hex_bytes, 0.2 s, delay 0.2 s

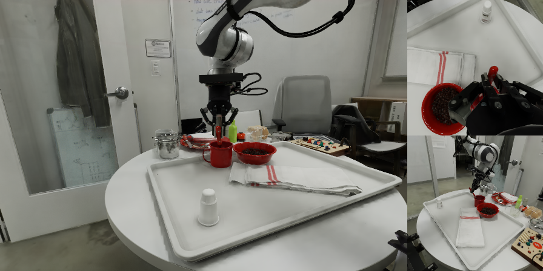R 45 159 635, -5 91 -41, -99 0 12, 16. Camera 300, -1 25 97, 100 3 0

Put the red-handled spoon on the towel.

8A57117597E77866CAFFE
